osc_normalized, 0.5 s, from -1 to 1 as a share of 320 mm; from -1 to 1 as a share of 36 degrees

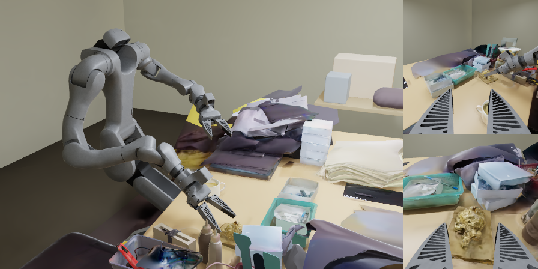R 570 -295 57, 77 -13 -62, -16 -99 -1, 108. L 418 118 230, 61 -72 -33, -77 -64 0, 80. Camera 954 -1609 892, -32 88 -34, 94 34 0

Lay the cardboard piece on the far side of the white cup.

[0.072, -0.013, -0.055, 0.000, 0.000, 0.000, -0.81, 0.000, 0.000, 0.000, 0.000, 0.000, 0.000, -0.36]
